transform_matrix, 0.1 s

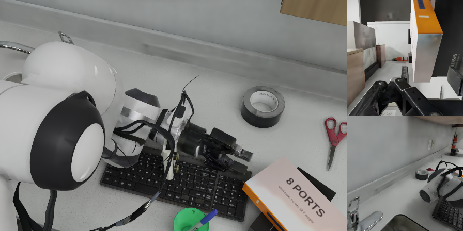R 495 -302 95, -20 -98 -1, 1 1 -100, 57. Camera 76 -250 808, 57 17 -80, 28 -96 0
matrix: -0.980 0.008 -0.197 0.495 0.197 0.013 -0.980 -0.302 -0.005 -1.000 -0.014 0.095; gripper: 0.057

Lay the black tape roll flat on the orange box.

matrix: -0.982 0.097 -0.160 0.526 0.176 0.189 -0.966 -0.279 -0.064 -0.977 -0.202 0.096; gripper: 0.056
